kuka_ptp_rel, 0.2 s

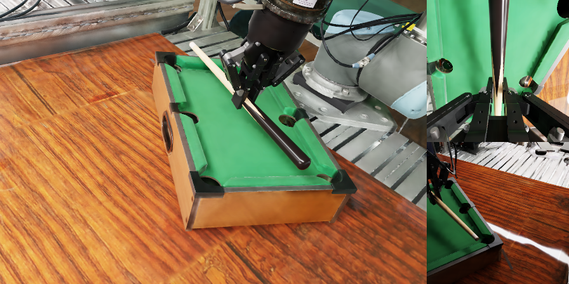R joints -7 -105 117 -99 -99 -76, 361 13 117, -5 -16 -98, 95 -32 0, 15. Camera 827 298 441, -66 -45 -61, -68 70 21

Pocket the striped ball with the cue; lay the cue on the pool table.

PTP_REL {A1 0.57, A2 -0.54, A3 1.05, A4 -0.51, A5 -0.51, A6 -0.72}
GRIP(0.0)
